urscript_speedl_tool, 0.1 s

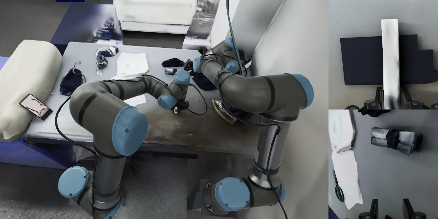R 147 877 748, -70 72 -5, 72 70 -5, 36. L 94 969 542, -1 100 0, 100 1 -1, 27. Camera 982, 2 87 49, 100 -2 0

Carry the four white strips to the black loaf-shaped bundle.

speedl(in_tool([0.000, 0.000, 0.000, 0.00, 0.00, 0.00]), a=5) # right
rq_move(151) # right
speedl(in_tool([0.000, 0.000, 0.000, 0.00, 0.00, 0.00]), a=5) # left
rq_move(181) # left
